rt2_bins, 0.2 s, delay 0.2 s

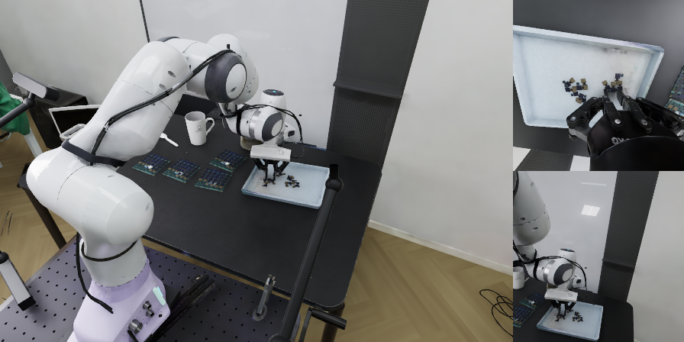R 656 -90 24, -1 1 -100, -21 98 1, 26. Camera -285 -437 862, 71 31 -63, 39 -92 -1

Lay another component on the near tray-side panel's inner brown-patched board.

0 128 128 128 128 128 128 177
